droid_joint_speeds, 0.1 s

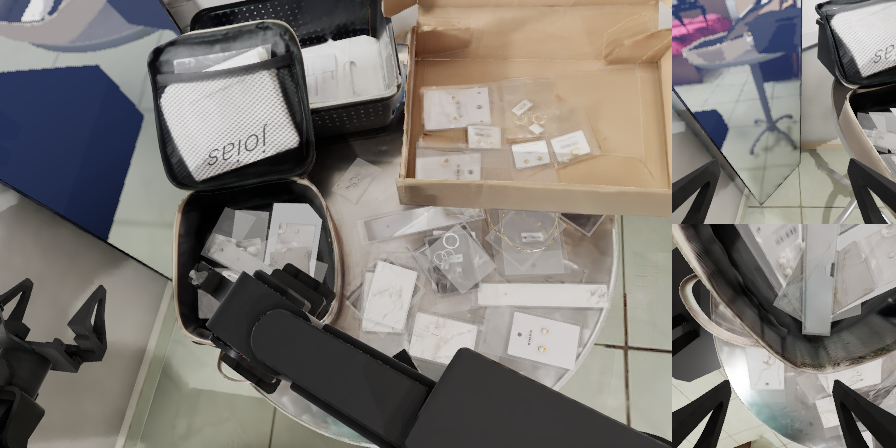R joints -70 23 99 -87 -71 -4 72, 432 -60 106, 2 1 -100, 90 -43 2, 81. L joints -4 -5 2 104 4 1 -32, 443 239 117, 93 3 -38, 3 -100 -1, 99. Camera 378 -206 750, 28 16 -95, 14 -98 -13

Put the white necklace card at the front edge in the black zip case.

[0.05, 0.19, 0.30, -0.23, 0.03, -0.17, -0.14, 0.19, 0.00, 0.00, 0.00, 0.00, 0.00, 0.00, 0.00, 0.01]
